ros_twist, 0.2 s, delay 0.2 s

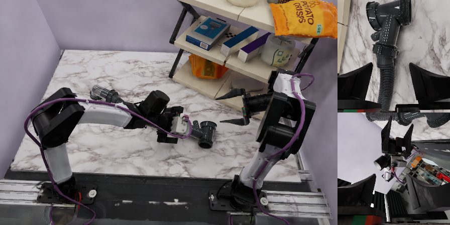R 245 -232 210, 10 87 -48, -81 -21 -55, 74. L 256 -78 61, 17 -75 -64, -90 14 -40, 85. Camera -261 -67 871, 59 2 -81, 4 -100 0

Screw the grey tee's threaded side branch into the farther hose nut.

right_twist: {linear: {x: 0.000, y: 0.000, z: 0.000}, angular: {x: 0.00, y: 0.00, z: 0.00}}
right_gripper: {position: 0.074}
left_twist: {linear: {x: -0.012, y: 0.022, z: 0.044}, angular: {x: 0.02, y: 0.00, z: 0.01}}
left_gripper: {position: 0.086}
